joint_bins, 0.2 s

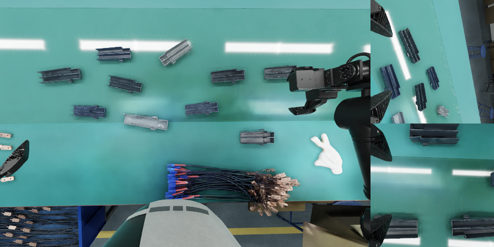R joints -10 -57 13 -103 28 16 94, 371 -403 96, -8 9 -99, 100 4 -7, 92. L joints 34 8 61 -141 0 44 -78, 261 448 224, 74 -30 -60, -38 -92 -2, 92. Camera 304 -24 725, -5 -2 -100, -1 -100 2

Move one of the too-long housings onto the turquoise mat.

110 131 145 151 121 116 121 255 128 128 128 128 128 128 128 255
